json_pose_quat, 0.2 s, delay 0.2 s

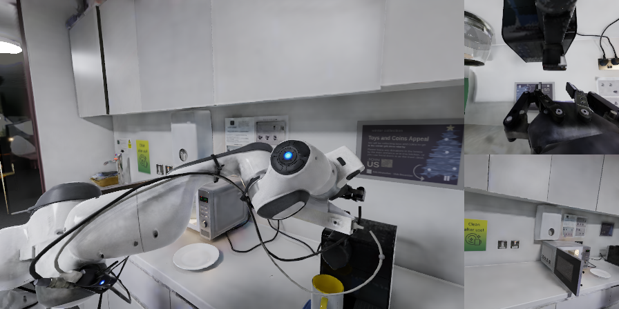R 581 -660 353, 89 -13 -43, 15 99 1, 64. Camera -101 -770 560, 80 58 -14, 58 -81 -2
{"arm": {"position": [0.581, -0.660, 0.353], "rotation": [0.532, 0.066, 0.843, -0.038], "gripper": 0.064}}

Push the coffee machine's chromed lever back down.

{"arm": {"position": [0.575, -0.660, 0.350], "rotation": [0.522, 0.083, 0.848, -0.051], "gripper": 0.063}}
